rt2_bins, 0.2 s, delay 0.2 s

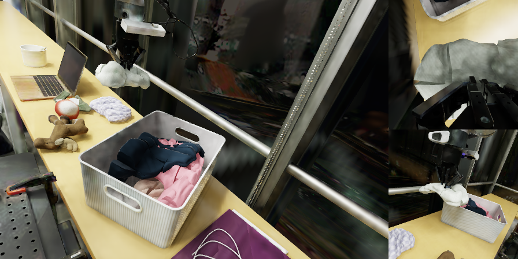R 627 339 278, 0 -2 -100, -100 -9 0, 13. Camera 302 -410 540, 61 63 -48, 78 -59 22

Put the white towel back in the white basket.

0 135 111 128 129 128 107 254
